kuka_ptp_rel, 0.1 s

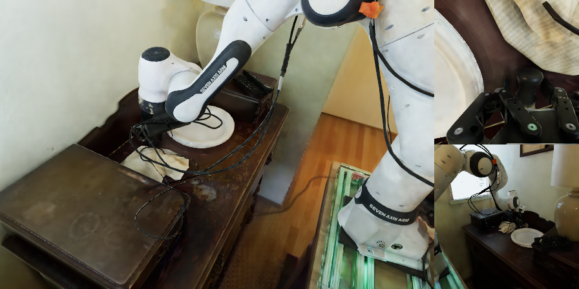R joints -16 43 18 -101 -39 149 57, 698 7 18, 19 -11 -98, 47 88 -1, 52. Camera 238 561 605, 28 -71 -64, -89 -44 10

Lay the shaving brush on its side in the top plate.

PTP_REL {A1 -0.09, A2 0.03, A3 0.08, A4 0.02, A5 -0.20, A6 0.05, A7 -0.10}
GRIP(52.1)
